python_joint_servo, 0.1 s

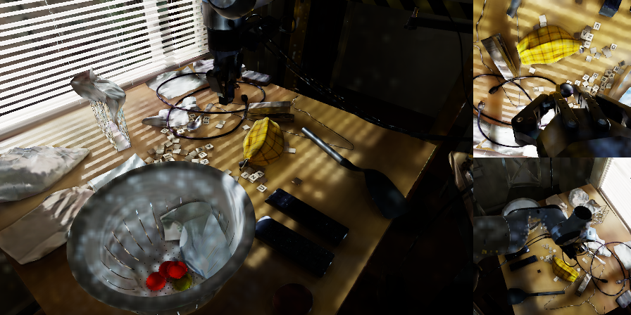R joints 0 37 -17 -91 12 127 -9, 672 -171 149, -1 0 -100, 19 98 0, 31. Camera 477 476 529, 19 -74 -65, -97 -26 1
arm.servo_j([-0.007, 0.652, -0.294, -1.588, 0.215, 2.209, -0.157])
arm.gripper.move(0.031)

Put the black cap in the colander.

arm.servo_j([0.053, 0.594, -0.295, -1.657, 0.203, 2.224, -0.093])
arm.gripper.move(0.000)
